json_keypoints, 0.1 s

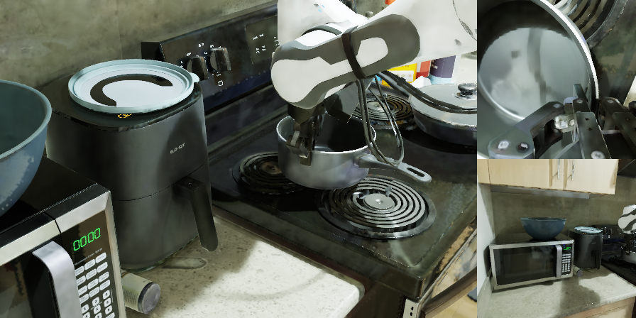R 656 -360 114, 3 -22 -97, -7 97 -22, 11. Camera 242 533 648, 47 -74 -48, -84 -54 0
{"arm": {"points": [652.5, -333.6, 230.6, 656.9, -375.1, 117.0, 654.6, -345.3, 110.2]}}

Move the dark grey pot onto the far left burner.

{"arm": {"points": [658.5, -337.9, 230.0, 671.3, -374.5, 116.0, 665.3, -356.0, 111.2]}}
